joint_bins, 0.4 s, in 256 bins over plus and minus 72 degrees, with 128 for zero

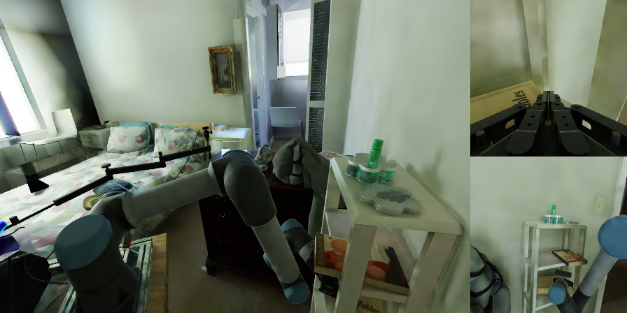R joints -186 -12 84 -205 -153 44, 674 -159 -121, 21 -92 -33, -97 -22 -1, 1. Camera 272 -501 562, 22 90 -37, 96 -27 -9

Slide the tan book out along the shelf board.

119 128 138 98 167 101 1
